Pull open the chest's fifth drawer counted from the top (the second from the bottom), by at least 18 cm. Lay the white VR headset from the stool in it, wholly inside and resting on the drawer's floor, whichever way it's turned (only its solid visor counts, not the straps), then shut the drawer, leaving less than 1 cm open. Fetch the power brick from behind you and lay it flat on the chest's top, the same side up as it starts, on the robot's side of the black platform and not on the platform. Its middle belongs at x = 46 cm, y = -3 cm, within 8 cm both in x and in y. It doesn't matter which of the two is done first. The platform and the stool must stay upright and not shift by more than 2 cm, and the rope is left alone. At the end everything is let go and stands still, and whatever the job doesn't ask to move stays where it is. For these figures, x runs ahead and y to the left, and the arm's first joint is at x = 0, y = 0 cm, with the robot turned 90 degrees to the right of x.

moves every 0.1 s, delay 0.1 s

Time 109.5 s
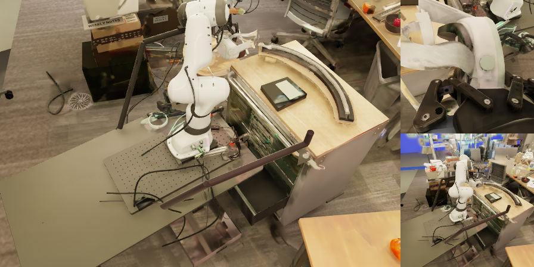C552 R536793634504573432402490483085e504706574

R520481463492507504490
R521481461491507504490
R522480458490508504490
R517481464492506503490
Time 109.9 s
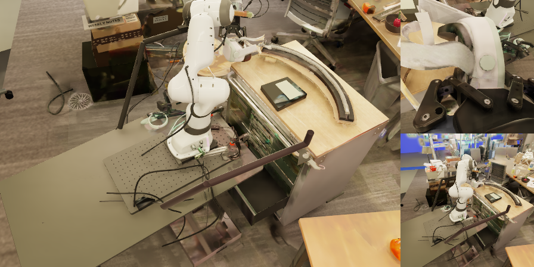C552 R544791625496569427401486493085e509705572

R519481463492507503490
R520480461492507503490
R522478456491508504490
R517480463492507503490
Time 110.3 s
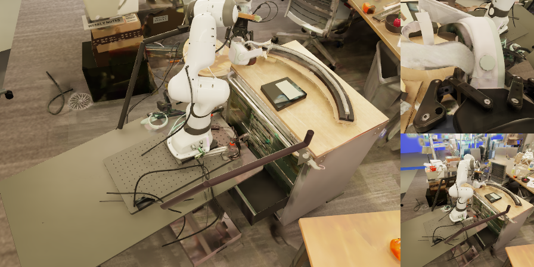C552 R551789616488564424401484502085e513703570

R518480461492508504490
R518480460492508504490
R520479457492509504490
R516481464493507504490
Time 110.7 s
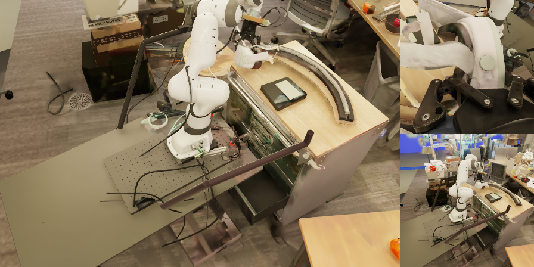C552 R557787605480558421402482512085e517702568

R517480463493508504490
R517480461493509504490
R519479457492510504490
R515481464493508503490
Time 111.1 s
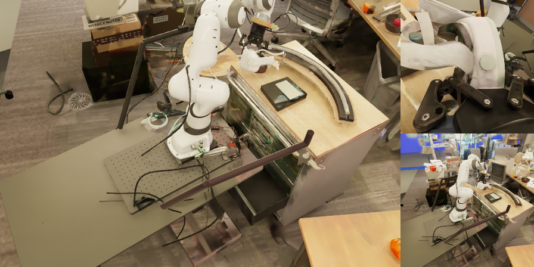C552 R564785595471553421404480522085e521702566

R515480462493508503490
R515479461493509504490e516493486
R517478457492510504490e518493485
R514479463493508503490
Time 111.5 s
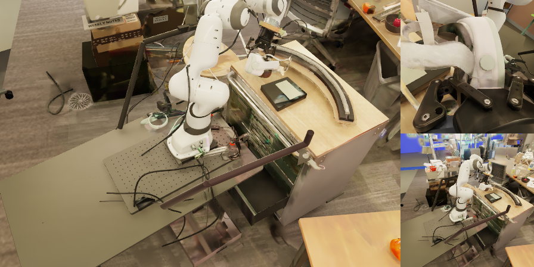C552 R570783585461549422408479533085e525701564

R516479461493508503490
R515479459492508503490
R517477456491509503490
R514479462492507503490
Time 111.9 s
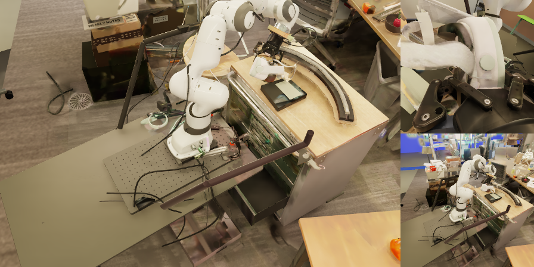C552 R575782575452544424413479544085e531701561

R514479460493508503490
R515480459492509503490
R516479455492510503490
R513481462492508503490
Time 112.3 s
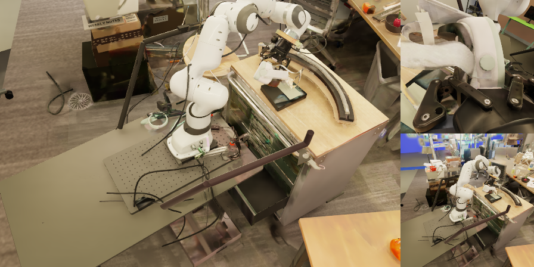C552 R580780564443540428418480554086e535701558

R514481460492508503490
R513482459492509503490
R515481455491510503490
R512483462492508503490
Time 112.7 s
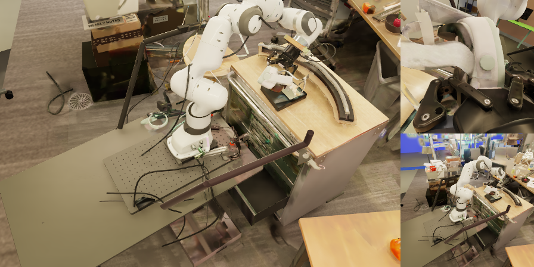C552 R584778553435537434425482563086e539701555

R513483461492509503490
R512483460491510503490
R513483456490511504490
R511484463491509504490
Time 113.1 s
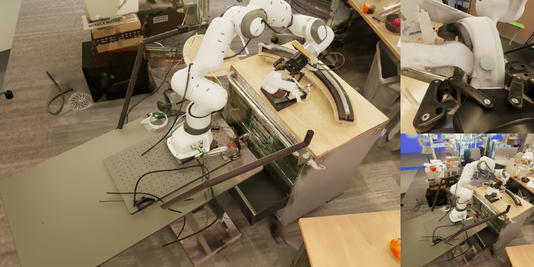C552 R588776541427534440433484573086e543701551

R512484461491510503490e520508488
R512483460491511503490e521509486
R513482457490513502490
R512482466490511502490
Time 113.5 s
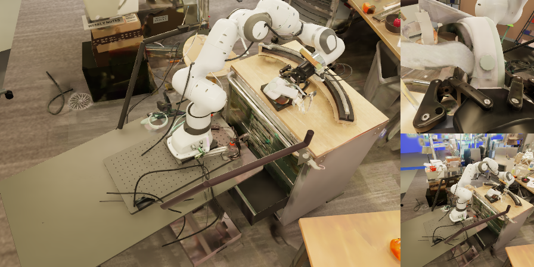C552 R591776529420530448442486581086e548702547

R513483465489512501490
R513484464488513501490
R513485463488514500490
R511486471489511501490
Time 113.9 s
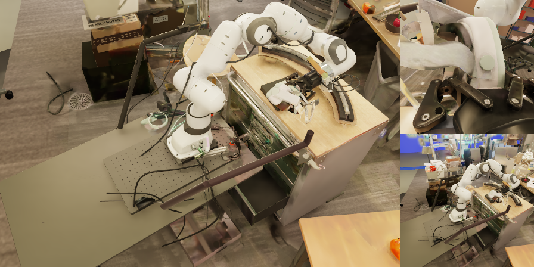C552 R593775517414528458454491588086e553704542

R510487475490511501490
R508488481491509501490
R508489484491508501490
R507490487492508501490
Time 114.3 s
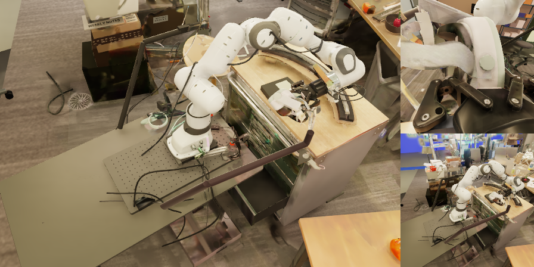C552 R595774507410527465463496593086e557706539

R506490490493507501490
R505490493494507501490
R505489495494506501490
R505489496494506501490
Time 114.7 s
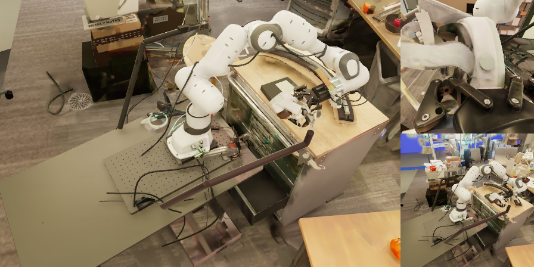C552 R596775502409527469468499595086e559708537

R505489496494505502490
R505489496494505502490
R505489498495504502490
R504489501495504502490
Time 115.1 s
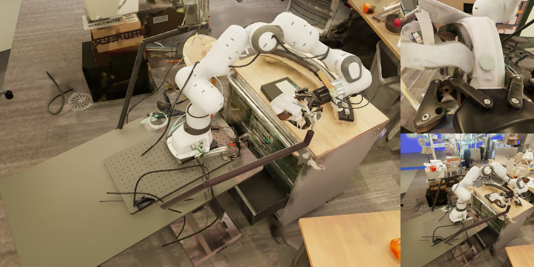C552 R596775500408526472471500596086e560709536

R504489503495503502490
R503489504496502502490
R503489504496502502490
R503489504496502502490
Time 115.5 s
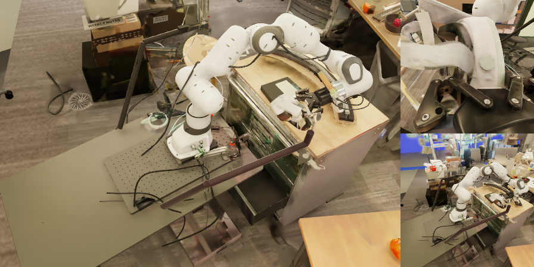C552 R597775499407526473472501596086e561709535

R503490504496502501490
R503493502497501501490
R502497500
hold
